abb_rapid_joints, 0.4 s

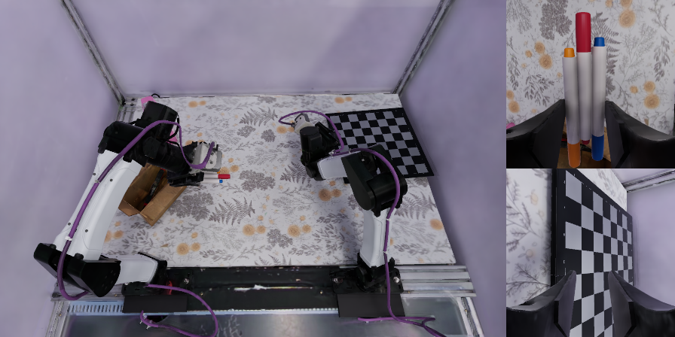R joints 22 117 57 33 45 -44, 476 -259 83, 85 -42 -31, 5 -53 85, 34. L joints -21 75 89 -82 32 70, 216 161 277, 11 -60 -79, -98 6 -18, 37. Camera -169 14 958, 51 1 -86, 0 -100 -1
T_ROB_R: MoveAbsJ [22.2,116.8,56.5,33.3,45.5,-43.7], vmax, fine, tool0;
T_ROB_R: g_MoveTo 34.2;
T_ROB_L: MoveAbsJ [-21.2,75.4,89.1,-82.4,32.0,69.7], vmax, fine, tool0;
T_ROB_L: g_MoveTo 37.2;

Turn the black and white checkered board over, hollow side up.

T_ROB_R: g_MoveTo 34.3;
T_ROB_L: MoveAbsJ [-21.0,73.8,87.7,-82.2,33.4,68.7], vmax, fine, tool0;
T_ROB_L: g_MoveTo 34.3;
